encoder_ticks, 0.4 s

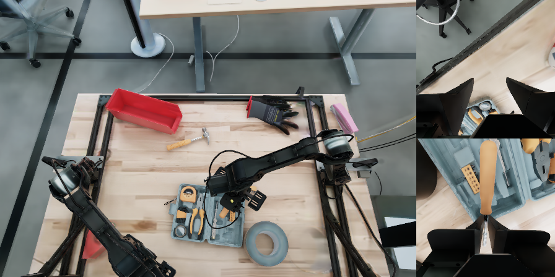R joints 12 114 82 -59 0 -44, -69 -104 57, 0 0 -100, 57 82 0, 5. L joints -46 122 99 -67 0 77, -295 179 77, 0 0 -100, 55 83 0, 65. Camera -309 -19 1014, 43 2 -90, 1 -100 -2
2185,3341,2976,1382,2048,1550,5,1527,3433,3171,1290,2044,2923,65

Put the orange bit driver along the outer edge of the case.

2299,3372,3018,1371,2051,1374,0,1527,3433,3171,1290,2044,2923,65
